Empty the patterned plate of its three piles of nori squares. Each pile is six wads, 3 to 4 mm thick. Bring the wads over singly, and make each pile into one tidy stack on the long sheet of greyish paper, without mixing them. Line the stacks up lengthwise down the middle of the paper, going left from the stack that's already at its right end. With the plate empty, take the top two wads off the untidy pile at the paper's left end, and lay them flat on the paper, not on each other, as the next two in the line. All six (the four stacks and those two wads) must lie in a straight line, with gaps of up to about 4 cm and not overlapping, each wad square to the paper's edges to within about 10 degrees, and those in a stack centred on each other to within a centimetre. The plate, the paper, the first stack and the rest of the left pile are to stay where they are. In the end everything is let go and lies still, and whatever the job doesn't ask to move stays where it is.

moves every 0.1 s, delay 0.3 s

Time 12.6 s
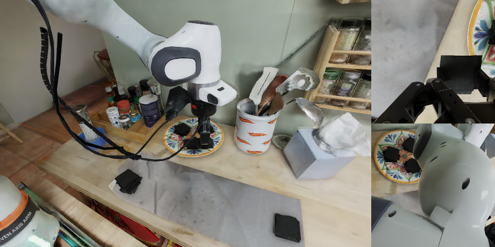C536 R508606362499600498505502600045e410483328

hold
hold
hold
hold
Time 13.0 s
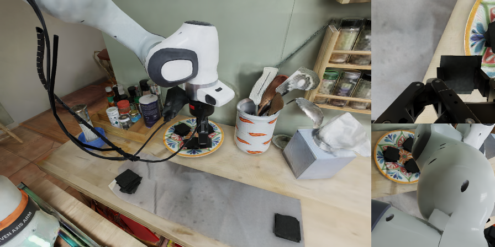C536 R507606362500600500504500600045e409482327

hold
R505499494500501501490
R509497488500503501490
R519493472500506501490
R528490460500508501490
R539488444499511501490
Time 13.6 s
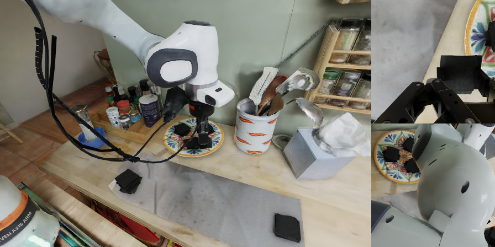C536 R508606361500600500505500600045e409482327

R545488433499513501490
R550495428499514502490
R553503427499515503490
R553521430499515503490
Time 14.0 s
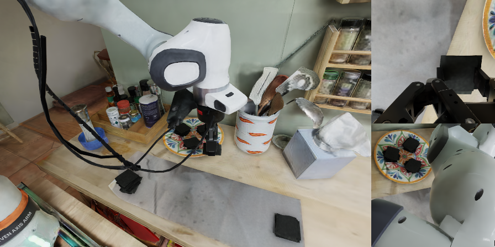C536 R516602346502600501515499599045e411483325

R552536434498514503490
R543557449498512504490
R537572462498511503490
R528572479498508502490
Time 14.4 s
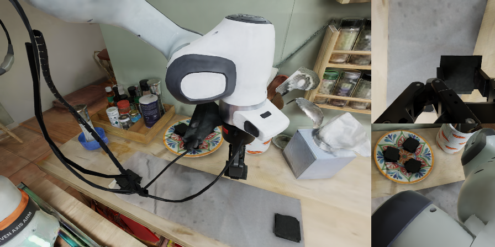C536 R529603323503600502531497595045e419487323

R522567491498505502490
R516552499
R514538503
R512526503
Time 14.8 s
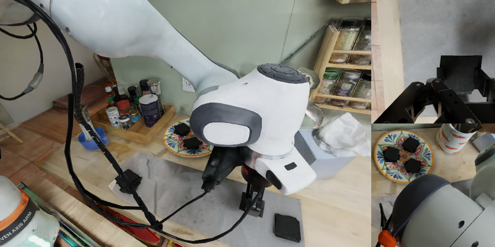C536 R534622312501600500541500591045e431495325

R511518502
R510512501
R509509501
R508507502
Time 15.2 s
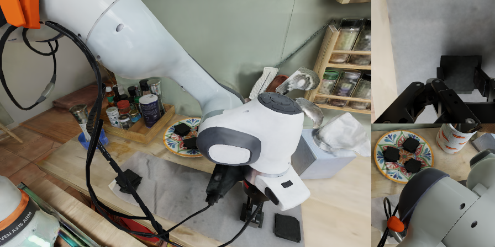C536 R536631313500600499542501591045e437501327

R508507502
R506507502
R504506501
R502503500500500501531
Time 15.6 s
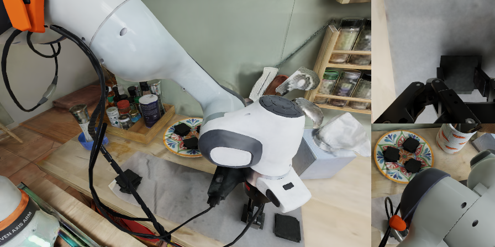C536 R537632313500600500542500591045e438502327

R500501501500500500531
R499499501500500500530
R498498501500500500521
R498498500500500500512
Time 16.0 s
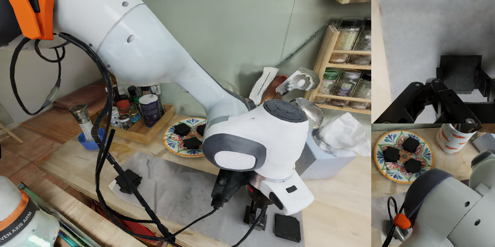C536 R538634313500600500542500591055e440503326

R497498500
R497498500
R497498500
R497498500
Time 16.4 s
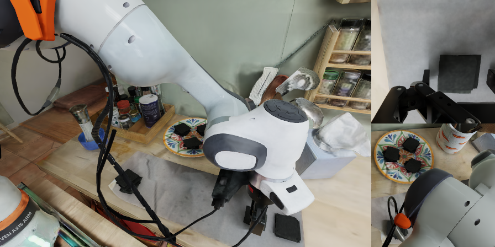C536 R539634313500600500541500591076e440504326

R497498500
R497498500
R497498500
R497498500
R497499500
R497499500
R498500500
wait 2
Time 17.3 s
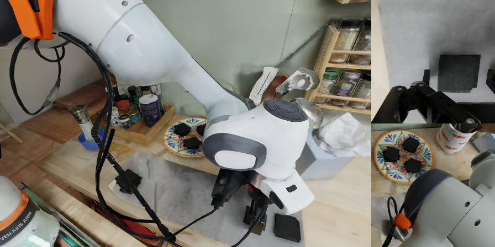C536 R538633313500600500542500591076e439503326

hold
hold
hold
R500493499
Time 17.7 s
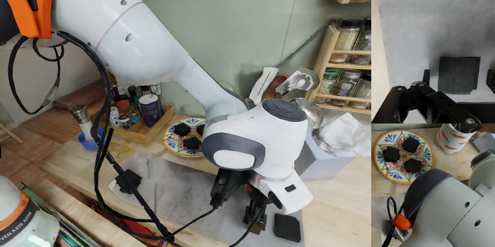C536 R538633313500600500542500591076e438502326

R500486500
R494473511500497500500
R487463522500495501500
R473463542499490501500
R462467558498486502500
R453477569497481502500
R450484574496479502500
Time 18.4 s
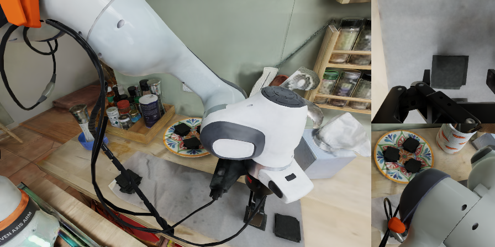C536 R537625319501600501537499593076e434498328

R450491574496477501500
R451494573496476501500
R454497572497476500500
R456498572497477500500
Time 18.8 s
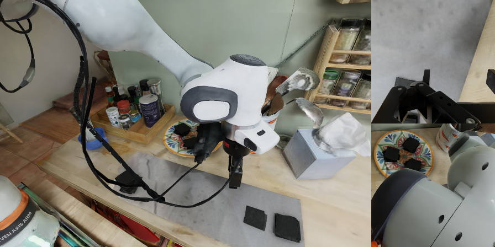C536 R523619343498600499514502599076e424492332

R459501571497478499500
R461504571498480499500
R466510563498485498500
R473514555498489498500
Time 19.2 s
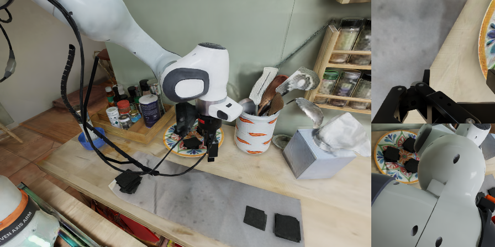C536 R509619367497600496489504599076e417489336

R485518535498494497500
R496521520499498497500
R505520507
R509518502499502498500
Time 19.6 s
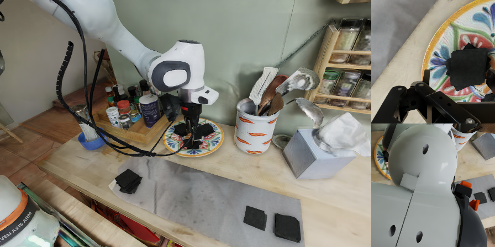C536 R497621386497600495473504596076e414489340

R509514502
R510511503
R510508504500502498500
R510508504500502498500
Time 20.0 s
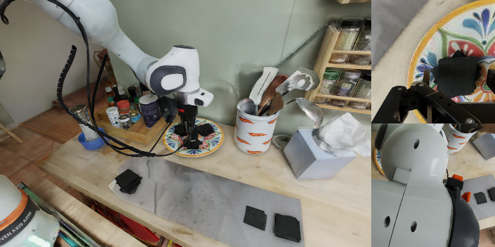C536 R495625387497600494472505596076e414490342

R510507504500502498500
R510507504
R510507504
R510507504
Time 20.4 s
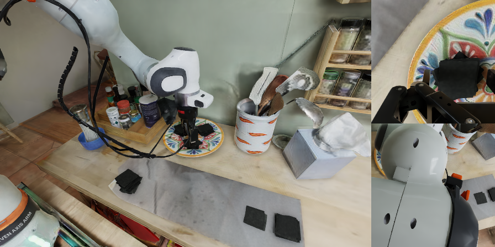C536 R496626387497600494472505596076e415491343

R508506504
R507505504
R505502503
R503500502
hold
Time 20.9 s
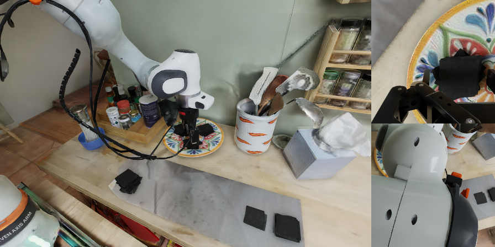C536 R497628388498600494473505596076e416491344

hold
hold
R498499499
R498499499
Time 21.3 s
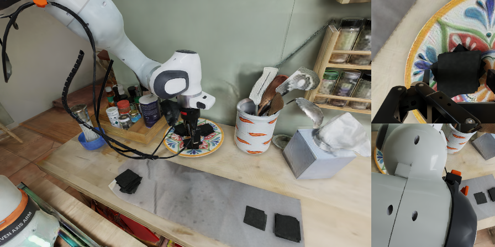C536 R498628388499600494474506596076e417492344

R498499499
R498499499
R498499499
R498499499
R498499499
R498499499
R498499499
R498499499
R498499499
R498499499
R498500499500500500460
R498500499500500500460
R498500499500500500461
R498500499500500500471
R499499499500500500480
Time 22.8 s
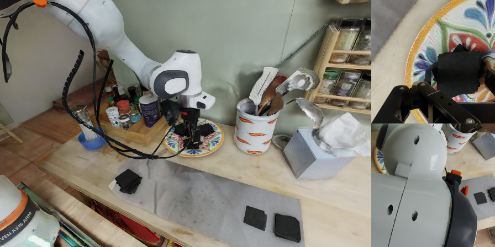C536 R498628388499600493473506596063e417492344

R499500499500500500485
R499498499500500500484
R500495500500500500484
R500490500
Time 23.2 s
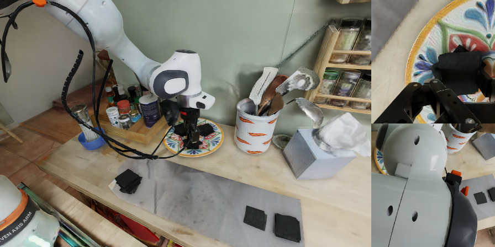C536 R498628388499600493473506596050e417492344

R500485500
R501476499
R502469497501501499490
R509460485502502499490
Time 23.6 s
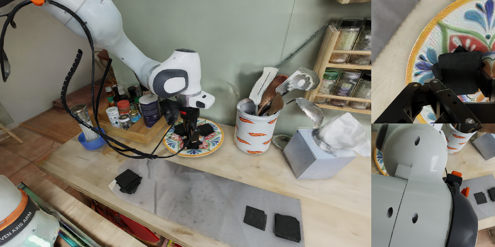C536 R498627388498600493473506596050e416491343

R516453473503502499490
R525457453503503500490
R532464440504502500490
R533477438504501500490
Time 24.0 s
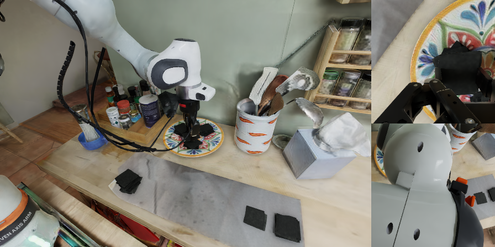C536 R499617386499600495475505597050e413488338

R530487444504500500490
R521495461504499500490
R514499476504499501490
R508501491503499501490
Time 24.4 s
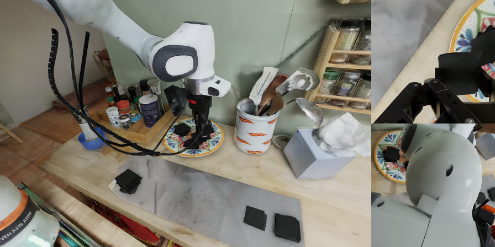C536 R509607367500600497479503598050e411484331

R505501499503498501490
R503501503503498501490
R503501504503498501490
R503501503503498500490
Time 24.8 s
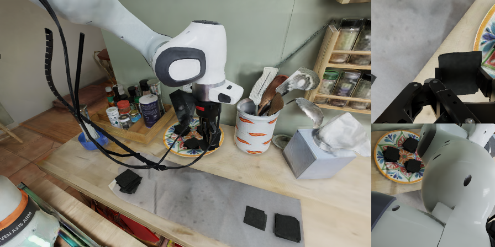C536 R512606360500600498480502598050e412484329

R503501503
R503501502
R504501501
R504501501
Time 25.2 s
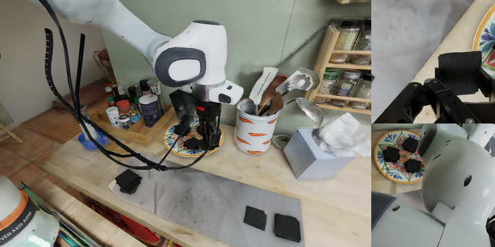C536 R512606360500600499478501598050e412484328

R503501501
R503501502
R503501502
R503501502
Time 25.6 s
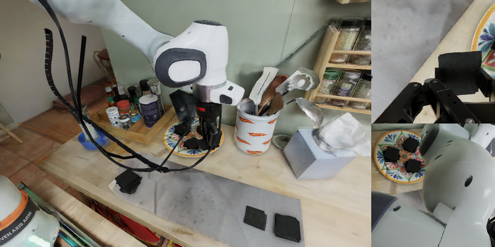C536 R512606360499600501478499597050e412484328

R502501501
R502501500
hold
hold
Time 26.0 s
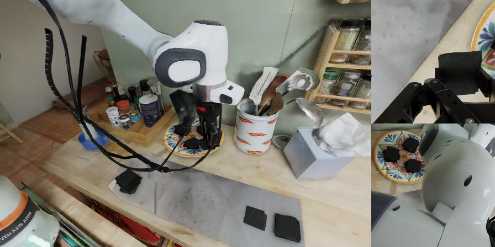C536 R512606361500600501477499597050e412484329

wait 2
R504498495499503500490
R507496489499505501490
R515493474499510501490
R520490462500515501490
R528489445500520502490
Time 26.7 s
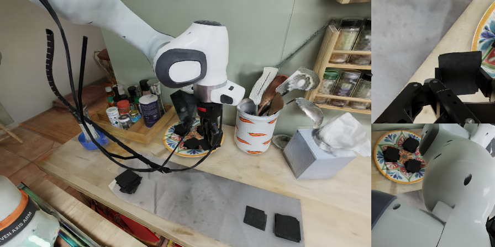C536 R514606359501600500479500598050e413484328

R534489434500523502490
R538496428500525502490
R540503427499526503490
R538520432499526503490
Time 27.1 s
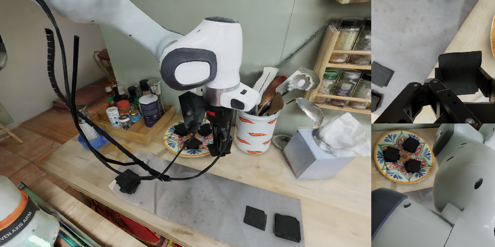C536 R523602342502600501497499600050e416485326

R537535437499526503490
R529554453499523503490
R523567466499521503490
R516565482499515502490
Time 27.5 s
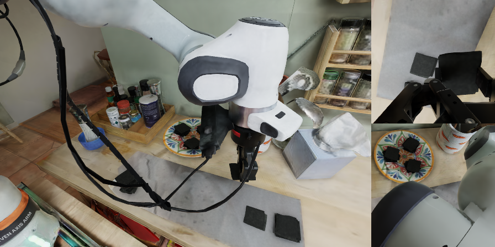C536 R533605322502600501519499598050e423489325

R511557493499511501490
R507542500500507500490
R505529503501505500490
R504518502502504500490
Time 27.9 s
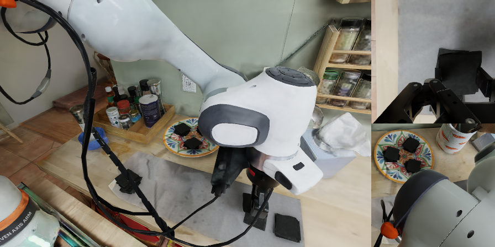C536 R537624313500600499535501594050e434498327

R503511501502503500490
R502505501502503500490
R501503502
R501501502
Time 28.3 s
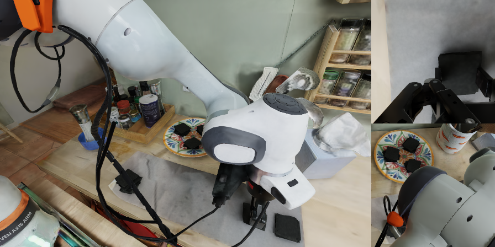C536 R538632313500600499537501593050e438503329

R501501502
R500501502
R500502502
R500501501501502500526
R500500500500501500526
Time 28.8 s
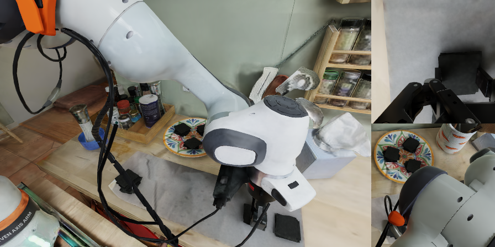C536 R539632313500600499537501593050e439504328

R500499500500501500526
R499499500500500500518
R499499500500500500509
hold
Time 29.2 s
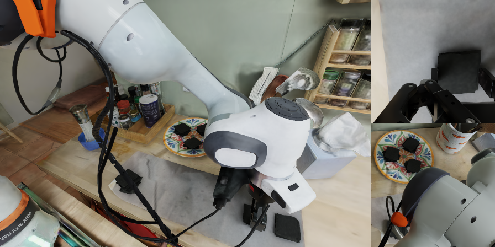C536 R539633313500600501539500592067e439504328

hold
hold
hold
hold
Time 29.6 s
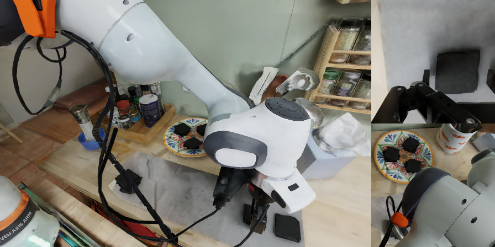C536 R539633313500600500539500592076e439503327

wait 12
R498493501
R499486501
R492474513499496501500
R485465524499492501500
R471465547499485502500
R460469564499479502500
R452478574499472503500
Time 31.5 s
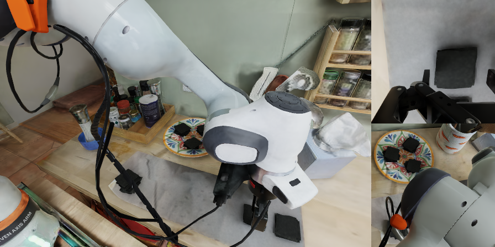C536 R538626317501600499534500594076e435499328

R448486578499466503500
R447492576498462503500
R449496573498459503500
R452499572498459502500
